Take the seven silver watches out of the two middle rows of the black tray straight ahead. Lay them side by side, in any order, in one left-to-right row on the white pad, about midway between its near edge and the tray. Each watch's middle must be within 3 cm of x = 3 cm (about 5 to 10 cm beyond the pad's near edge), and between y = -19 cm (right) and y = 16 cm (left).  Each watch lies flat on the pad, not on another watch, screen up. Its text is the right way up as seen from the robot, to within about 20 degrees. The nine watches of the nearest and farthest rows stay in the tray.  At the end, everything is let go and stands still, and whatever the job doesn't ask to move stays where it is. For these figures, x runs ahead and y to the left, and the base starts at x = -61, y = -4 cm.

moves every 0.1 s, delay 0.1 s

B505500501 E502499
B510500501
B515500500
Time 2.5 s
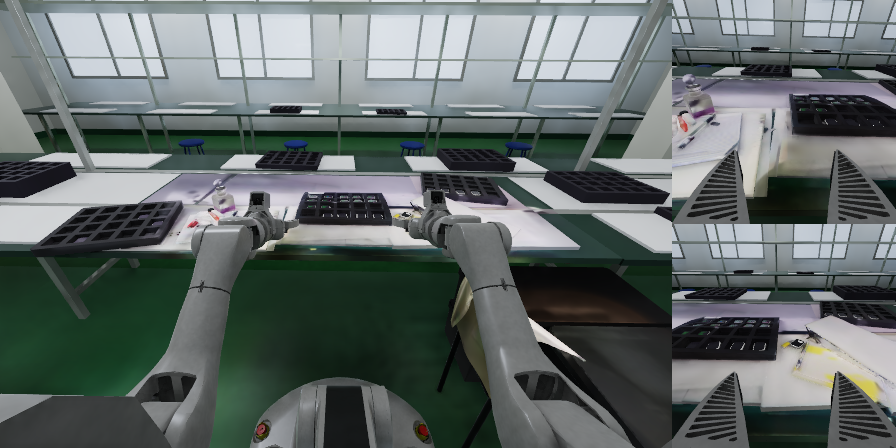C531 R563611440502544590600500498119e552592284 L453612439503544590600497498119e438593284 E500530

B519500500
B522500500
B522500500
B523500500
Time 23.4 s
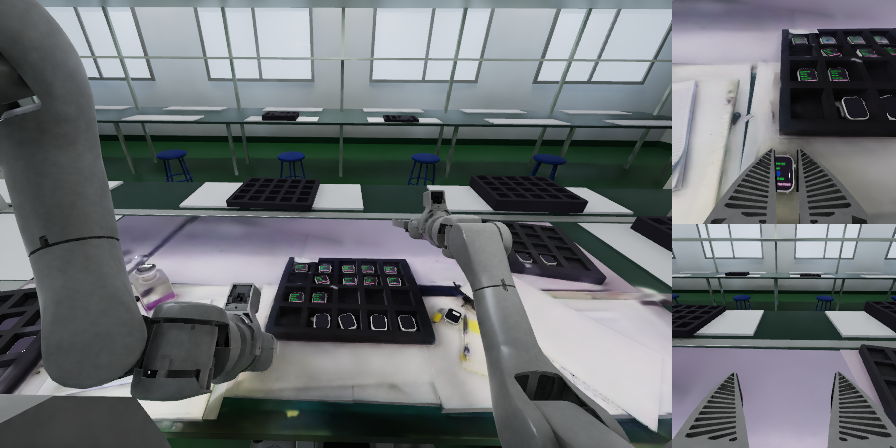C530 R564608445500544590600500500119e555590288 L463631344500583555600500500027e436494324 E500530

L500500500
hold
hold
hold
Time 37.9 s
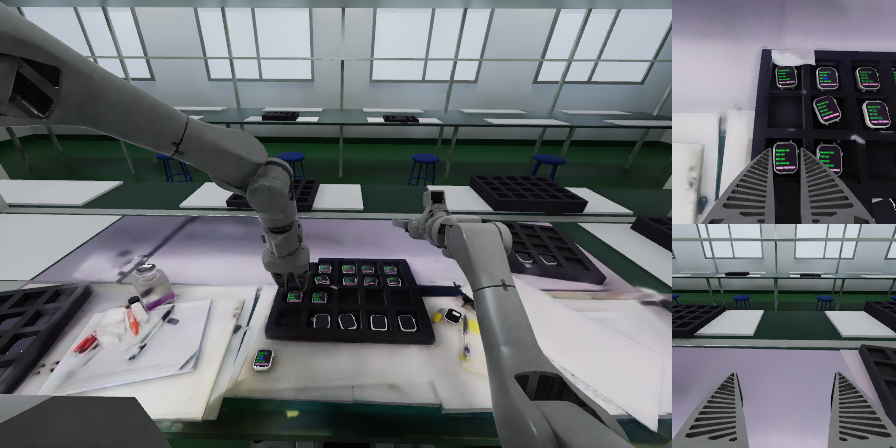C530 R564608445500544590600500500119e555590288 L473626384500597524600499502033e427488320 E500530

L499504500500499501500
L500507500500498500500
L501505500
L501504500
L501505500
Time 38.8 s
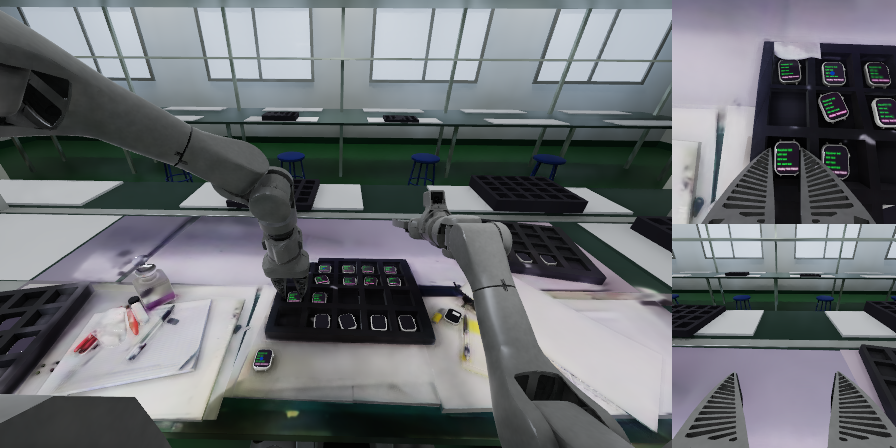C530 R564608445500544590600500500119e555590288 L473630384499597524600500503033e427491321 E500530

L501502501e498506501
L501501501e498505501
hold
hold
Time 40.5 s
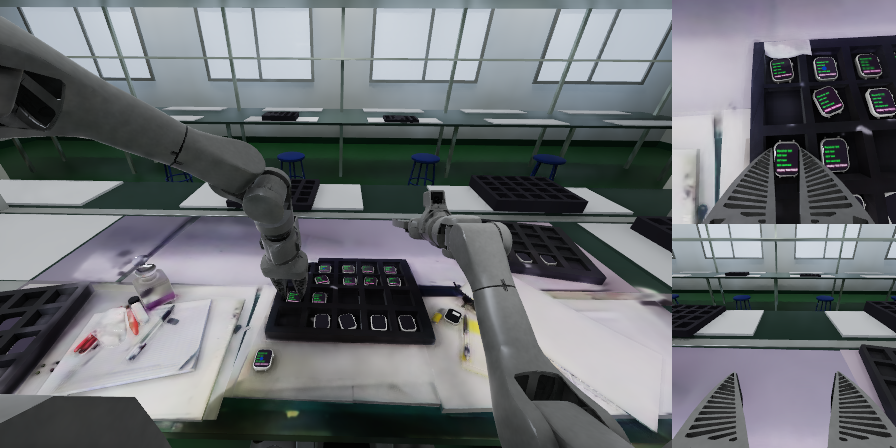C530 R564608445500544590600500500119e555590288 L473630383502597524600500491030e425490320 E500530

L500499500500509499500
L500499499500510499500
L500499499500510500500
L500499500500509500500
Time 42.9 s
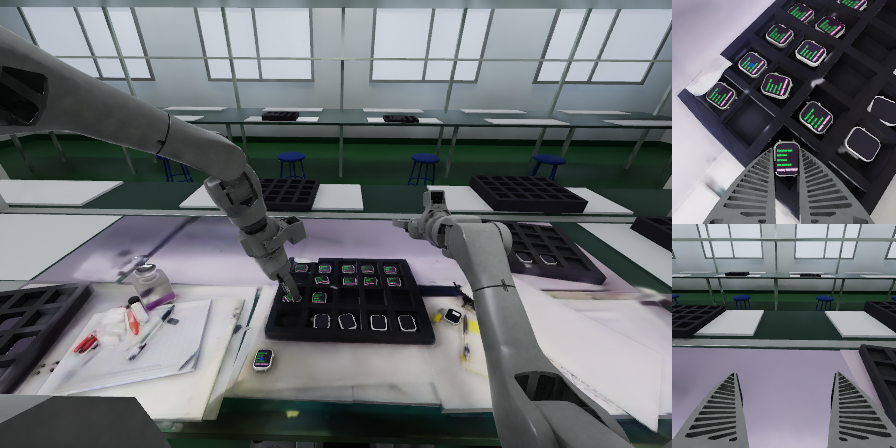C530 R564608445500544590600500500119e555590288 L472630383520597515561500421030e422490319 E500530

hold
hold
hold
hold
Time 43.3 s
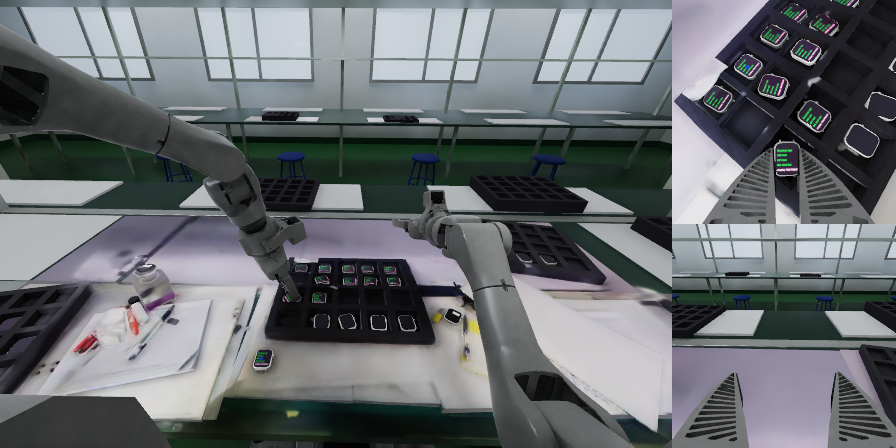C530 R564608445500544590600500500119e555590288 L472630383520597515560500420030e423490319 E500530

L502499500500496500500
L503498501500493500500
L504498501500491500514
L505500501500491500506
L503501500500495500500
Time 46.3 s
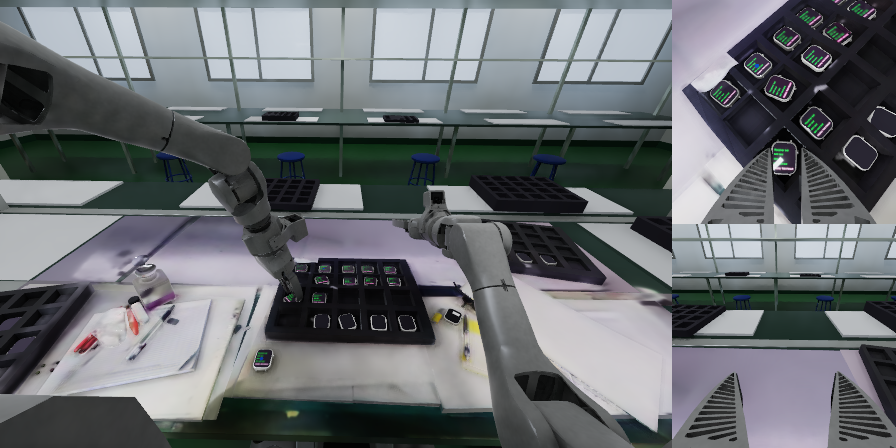C530 R564608445500544590600500500119e555590288 L473629383518597516570499428035e423490319 E500530

L499507503
L499506502
L499504502
L499503501
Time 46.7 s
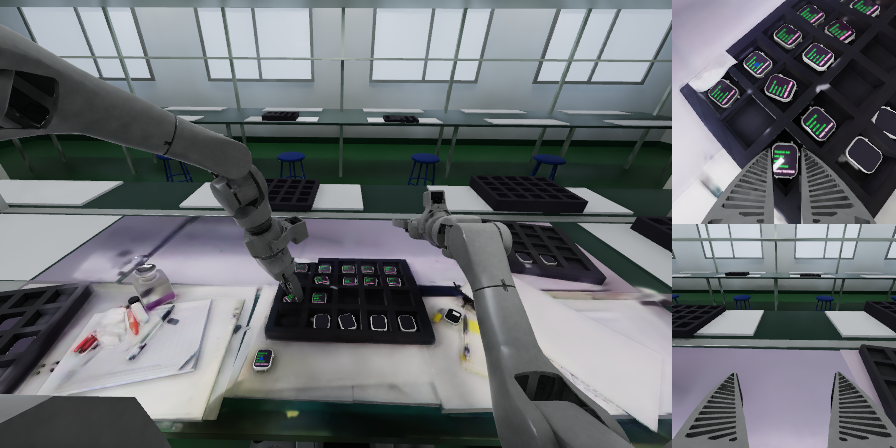C530 R564608445500544590600500500119e555590288 L474630384518597516570499428035e424491320 E500530

L499503501
L499503501
L499502501
L499502500
L499502500
L499502500
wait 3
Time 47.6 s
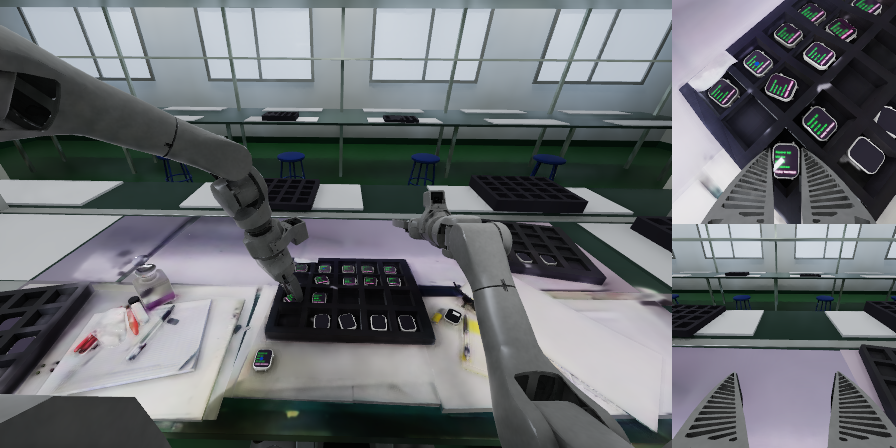C530 R564608445500544590600500500119e555590288 L473631384518597516570499428035e424491320 E500530

L500501501
L500502501
L499501500500500500494
L499500500500500500494
L499500500500499500494
L499500500500499500505
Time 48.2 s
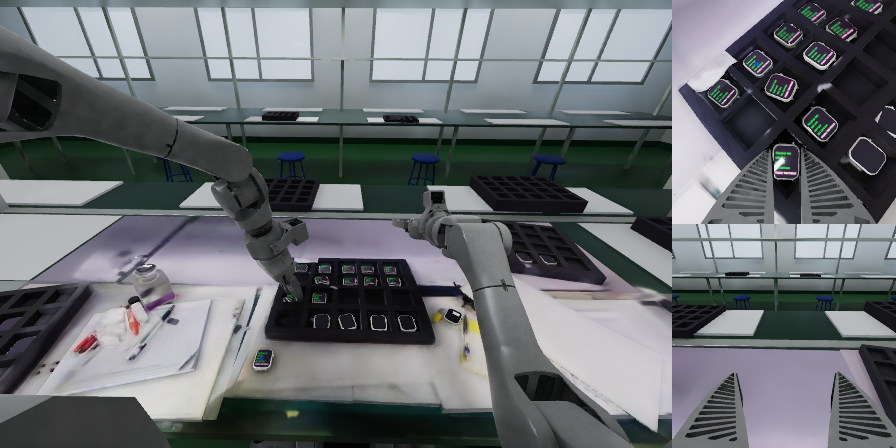C530 R564608445500544590600500500119e555590288 L474632384518597517570500428034e424492320 E500530

hold
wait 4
L500499500
L500497500
L500492500
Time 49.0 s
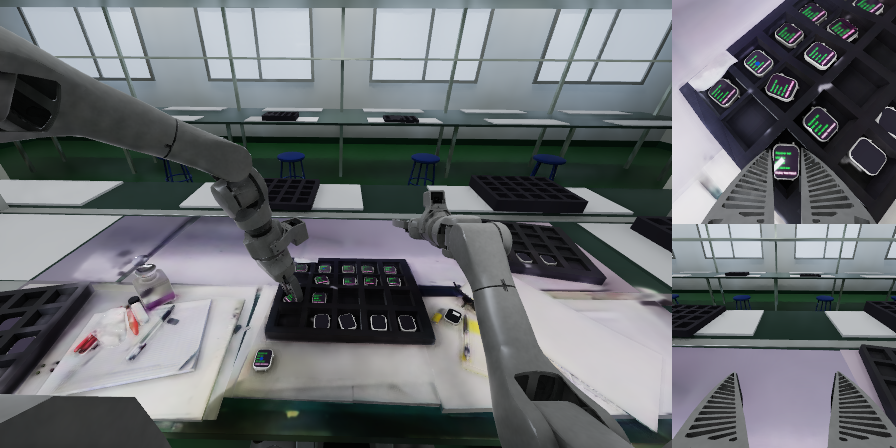C530 R564608445500544590600500500119e555590288 L473631384518597517570500429034e424491320 E500530

L500488501
L501484501
L502481500
L502487500
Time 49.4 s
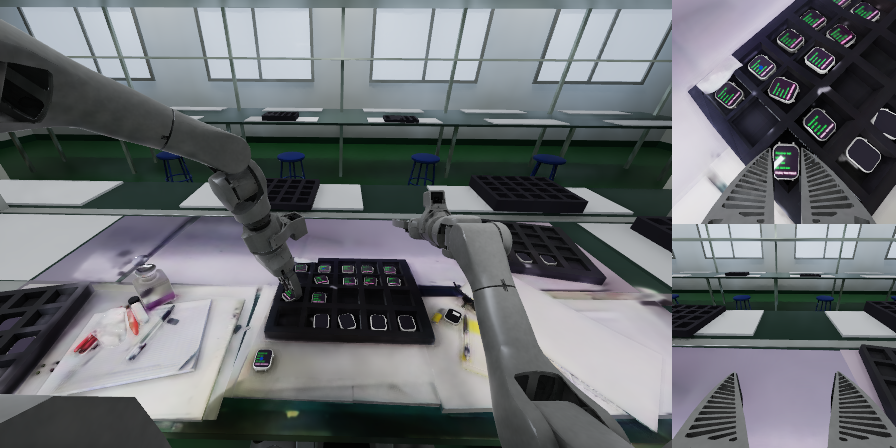C530 R564608445500544590600500500119e555590288 L473626384517597517570500429034e423489319 E500530

L503494500
L503498499
L503498499
L503498499
L503498499
L502499499
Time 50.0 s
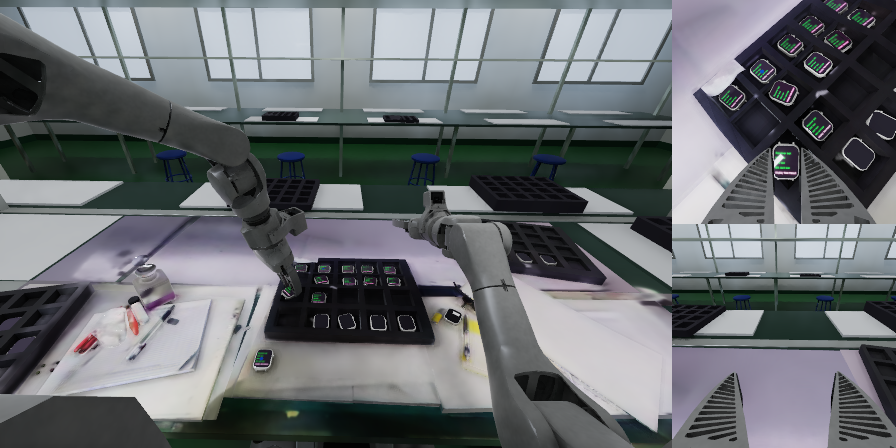C530 R564608445500544590600500500119e555590288 L473625384517597517570500429034e423488318 E500530

hold
hold
L501488499
L500476499
L501478483501490500500
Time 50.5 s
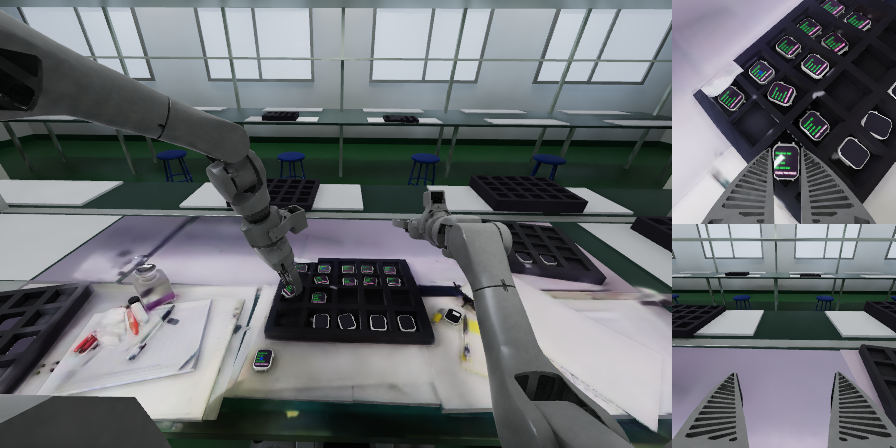C530 R564608445500544590600500500119e555590288 L473621384518597516570499429034e421486316 E500530

L501486467501479500500
L501494455501473500500
L500498452501469500500e470504482
L501500450501468500500e475506486
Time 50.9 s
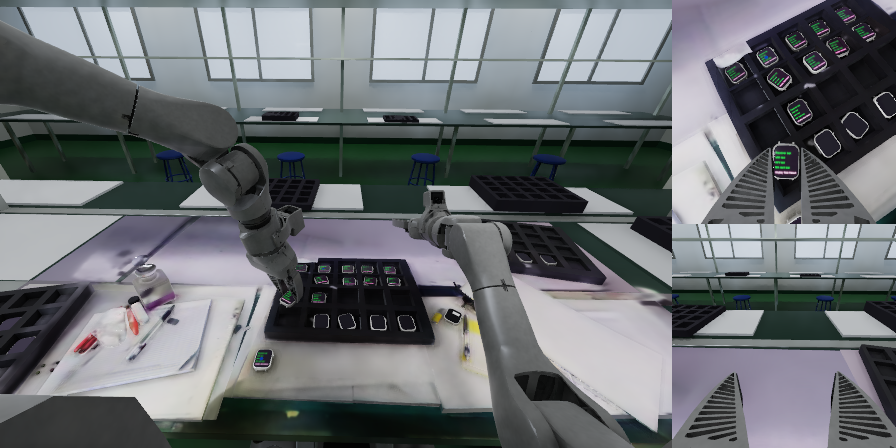C530 R564608445500544590600500500119e555590288 L474617366510597521591500458034e414483310 E500530

L502500449501468500500
L502505452501469500500
L502510456500470500500
L500527469499482500500e519508518
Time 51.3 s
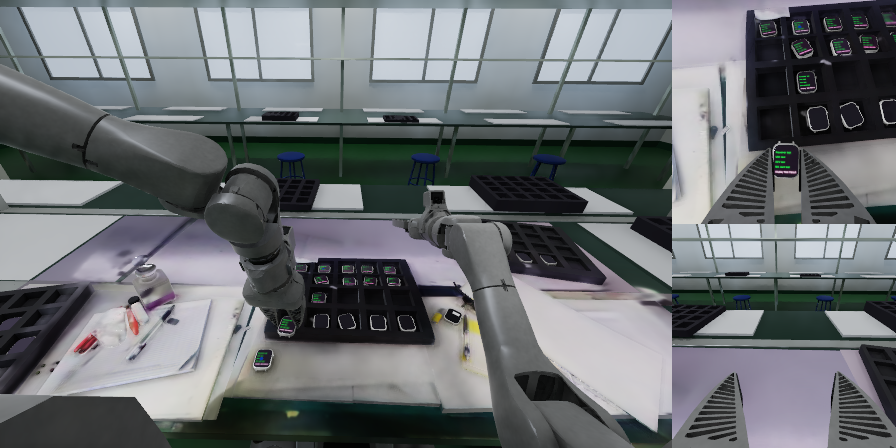C530 R564608445500544590600500500119e555590288 L476619347500597524600500501034e410486309 E500530

L500539482500494500500e525509522
L500531494
L501521497
L500511499e513500507
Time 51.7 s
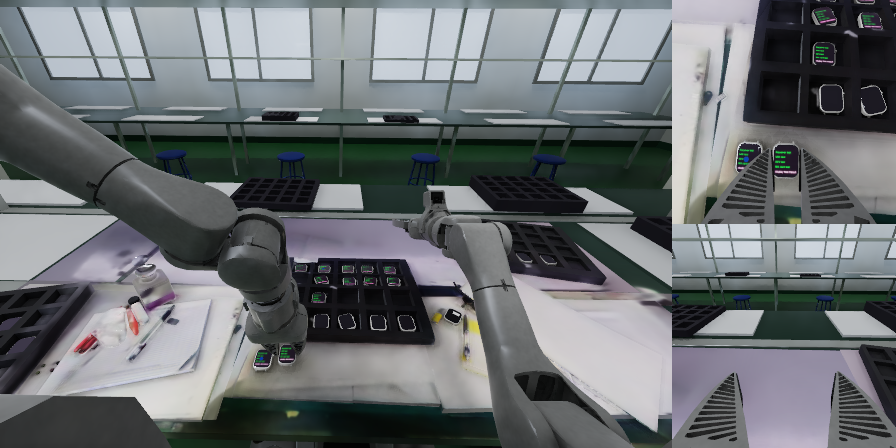C530 R564608445500544590600500500119e555590288 L476631342499597524600499506034e416489315 E500530

L499505500e510496504
L499500503501500501514
L499500503500500501505
L499500502
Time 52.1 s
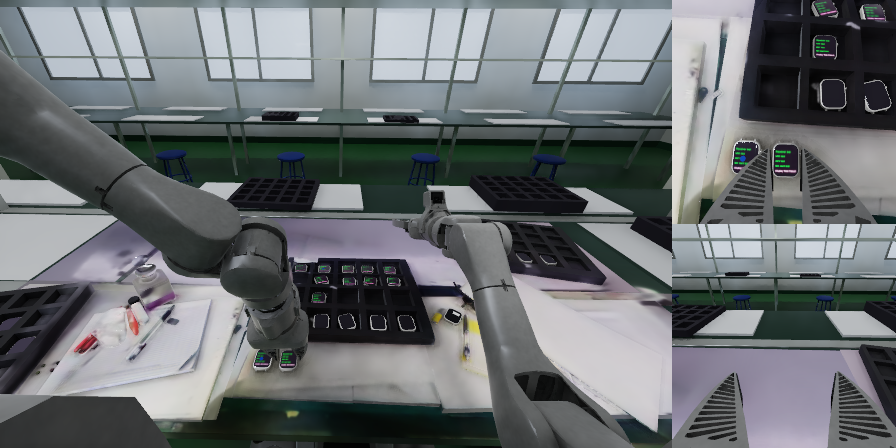C530 R564608445500544590600500500119e555590288 L476632342499597524600500506042e418489316 E500530

hold
hold
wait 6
L500489500
L500477500
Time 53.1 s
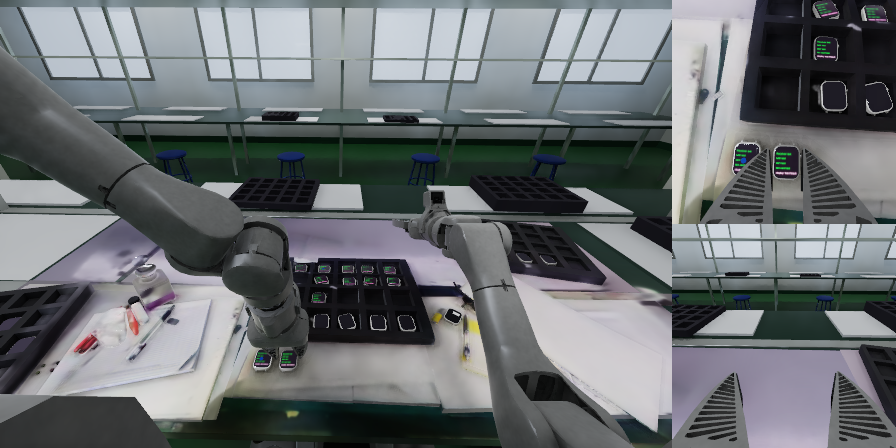C530 R564608445500544590600500500119e555590288 L476631341498597523600501506040e419487315 E500530

L506469516504501500500
L512466530506501501500e515471493
L518479546509501502540e532481505
L524491560512503503540
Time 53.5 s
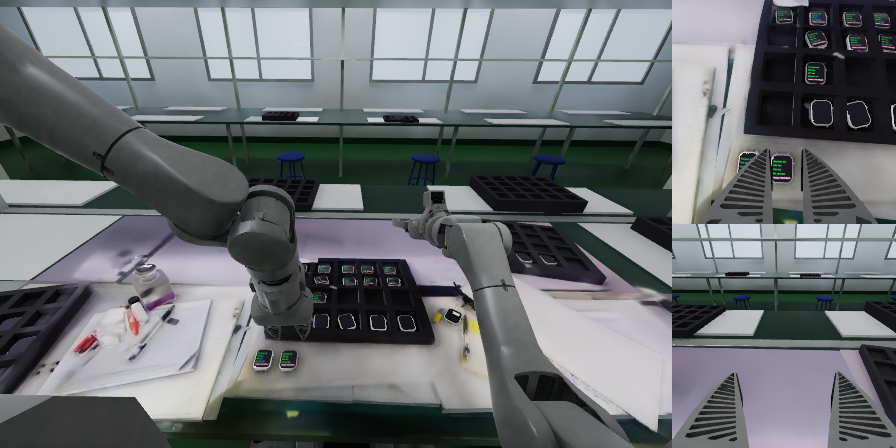C530 R564608445500544590600500500119e555590288 L479621349497596528600501506047e421482314 E500530

L526500561512503503540
L526502560512503503540
L526501560512503503535
L526501559511502503518
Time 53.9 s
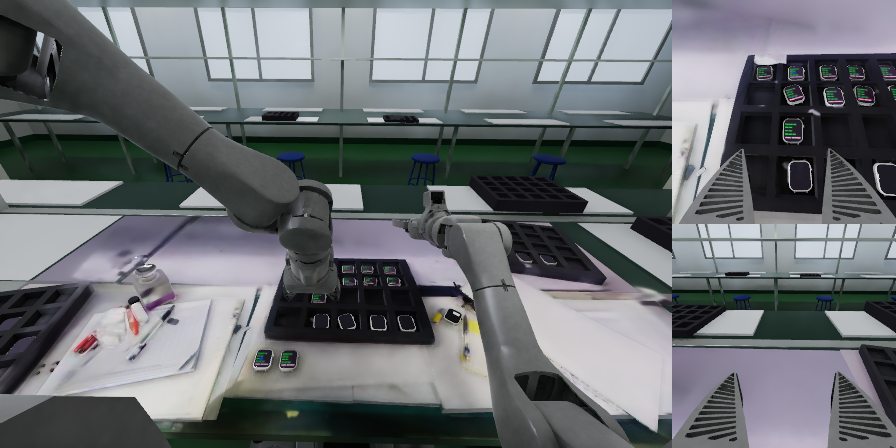C530 R564608445500544590600500500119e555590288 L489619376494589546600506502114e438483321 E500530

L526501559511502503506
L526501560512503503500e544516509
L524507551510503503500e542518507
L523511545509503502500
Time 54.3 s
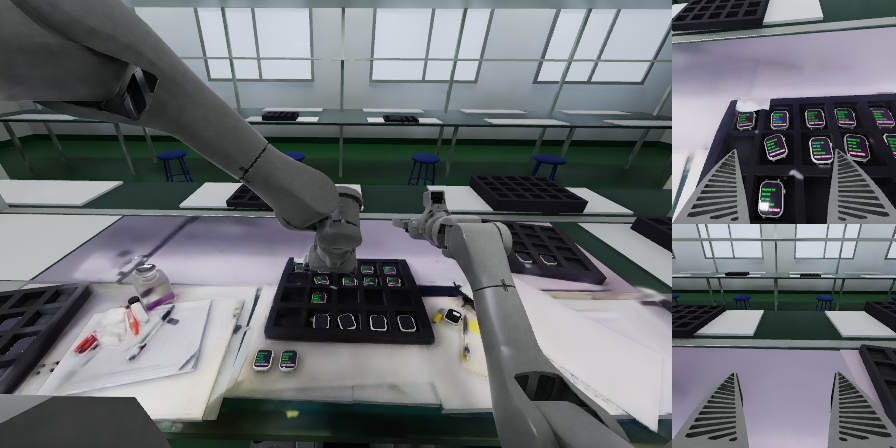C530 R564608445500544590600500500119e555590288 L498620399492581559600510501118e452490325 E500530

L514517525505502501500
L506521507
L502513501
L502505501e506502500
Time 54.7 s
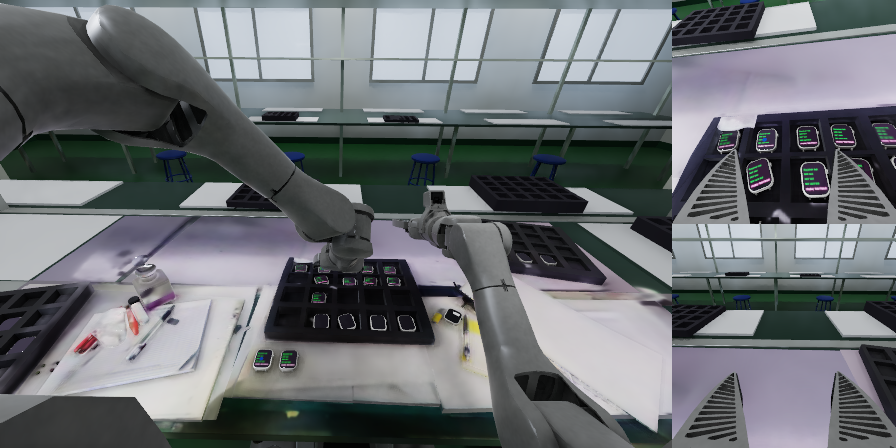C530 R564608445500544590600500500119e555590288 L502626405491578562599511500118e460496326 E500530

L501500502e505498499
L501498502
L501498502
hold
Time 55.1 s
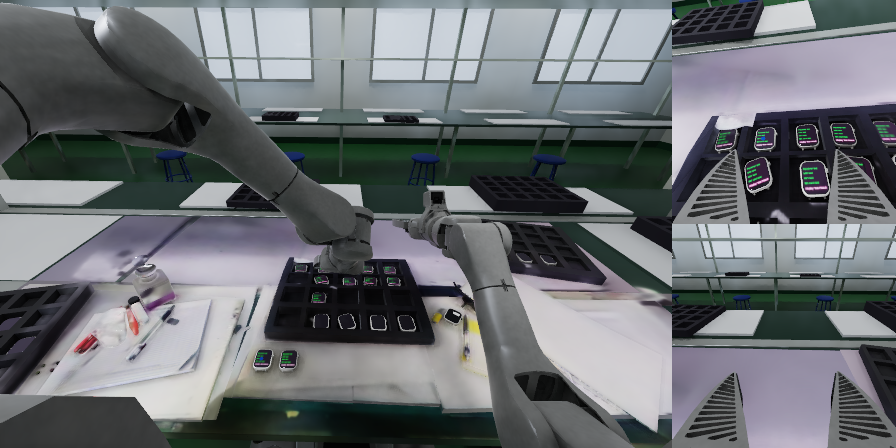C530 R564608445500544590600500500119e555590288 L502626405491578562599511500118e461496326 E500530

hold
hold
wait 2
L496500500
L492501500
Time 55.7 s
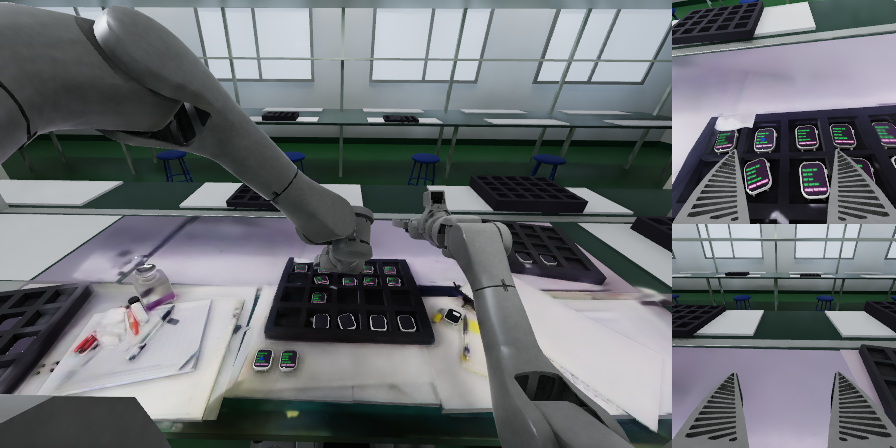C530 R564608445500544590600500500119e555590288 L502626405492578562599511499118e460496326 E500530

L490501500
L494500501
L498499501
L500501501
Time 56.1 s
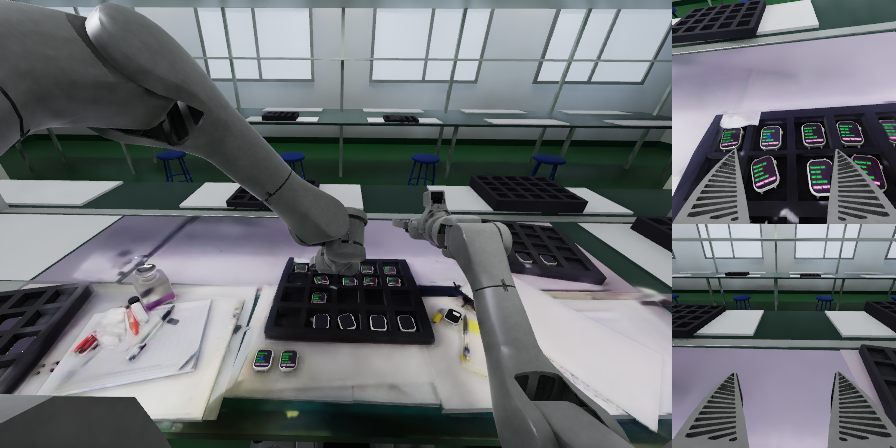C530 R564608445500544590600500500119e555590288 L499627405492578562599511500118e460496326 E500530

L500504501
L500507501e507504500
L500507501e508504500
L501506501
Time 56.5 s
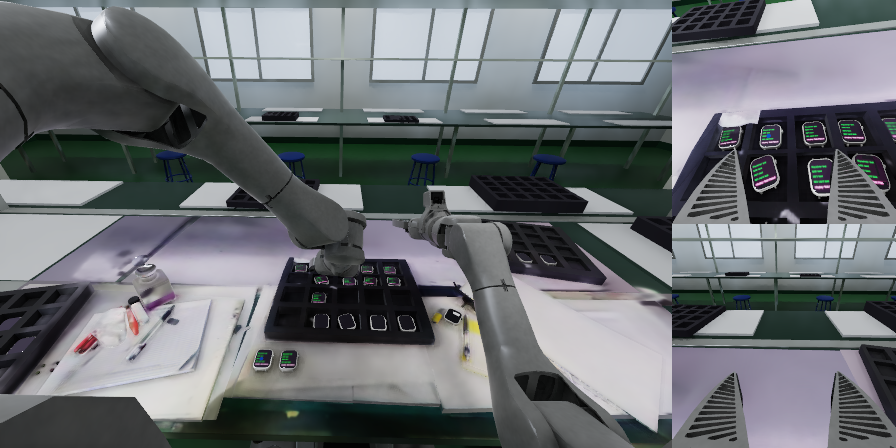C530 R564608445500544590600500500119e555590288 L499629405492578562599511499118e460497326 E500530

L501506501
L500505500
L500504500
L500503501
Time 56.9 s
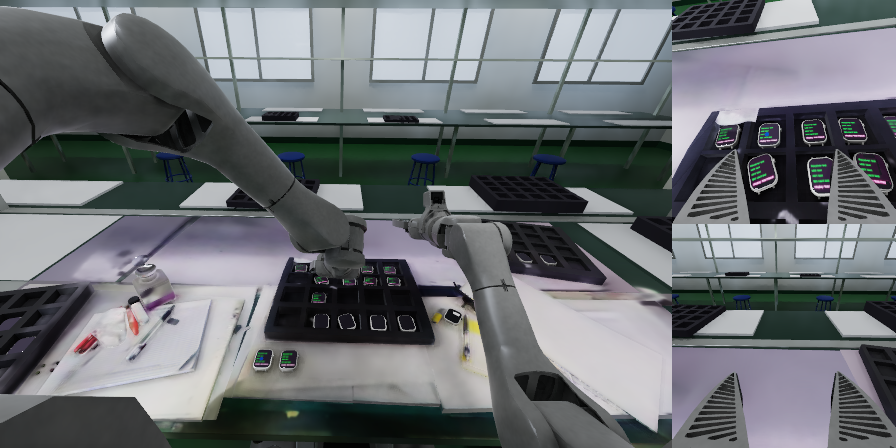C530 R564608445500544590600500500119e555590288 L499630405492578562599511499118e462498327 E500530

L499502501
L498501501
L497501501
L496500500
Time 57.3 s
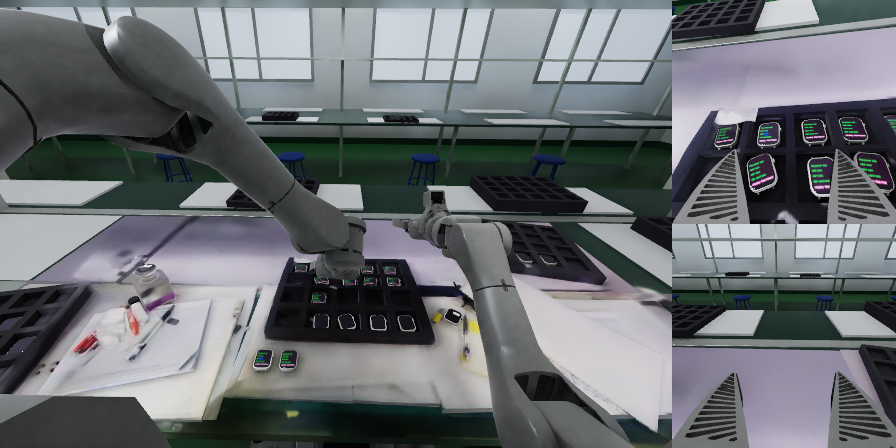C530 R564608445500544590600500500119e555590288 L499631405492578562599511499119e461498327 E500530

L495500500
L495501500
L496501500
L496501500
